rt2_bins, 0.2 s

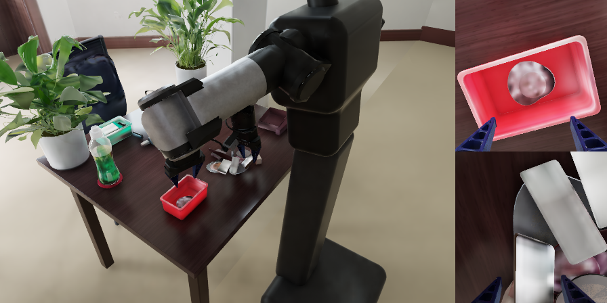R 208 -4 31, -15 2 -99, 98 -14 -15, 52. L 261 291 111, 17 -4 -98, -25 -97 0, 66. Camera -315 841 843, 47 -63 -62, -81 -59 0

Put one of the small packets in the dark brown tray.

0 128 128 124 128 128 128 132 128 128 128 128 128 128 91
